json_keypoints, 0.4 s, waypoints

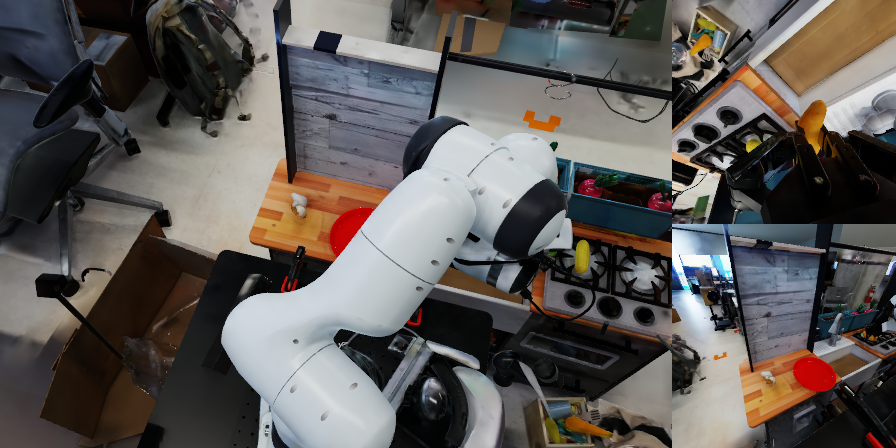R 544 -336 101, 34 -23 -91, 58 81 1, 21. Camera -185 -96 1265, 50 15 -85, 29 -96 0
{"arm": {"points": [503.7, -308.6, 210.9, 532.3, -352.5, 101.0, 556.1, -319.1, 101.6]}}

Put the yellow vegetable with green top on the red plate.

{"arm": {"points": [479.6, -170.6, 233.8, 497.4, -184.9, 115.6, 502.0, -165.4, 115.6]}}
